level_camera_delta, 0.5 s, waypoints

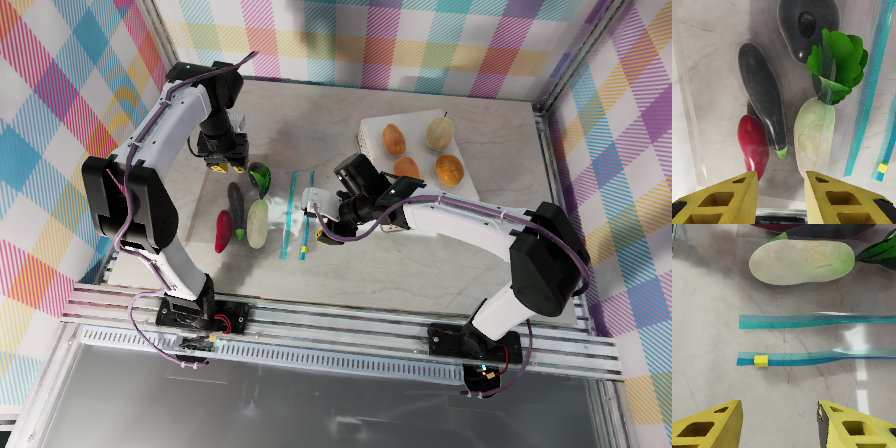R -17 735 385, -63 77 13, 10 -8 99, 40. L -219 690 503, 0 100 2, 100 0 -2, 25. Camera 860, 2 88 47, 100 -2 0

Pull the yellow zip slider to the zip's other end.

R500500500499501500500 L499494499502501499499
